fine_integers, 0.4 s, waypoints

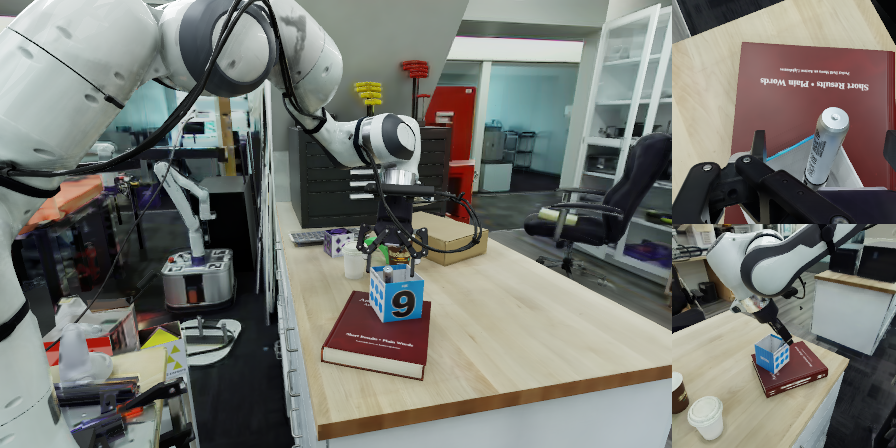R 591 164 147, -29 -40 -87, -83 56 2, 86. Camera 233 -439 464, 35 89 -28, 93 -37 -1
59098,16374,14725,12513,-23478,3075,8608

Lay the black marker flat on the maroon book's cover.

58691,15890,14925,12493,-23796,3092,2590
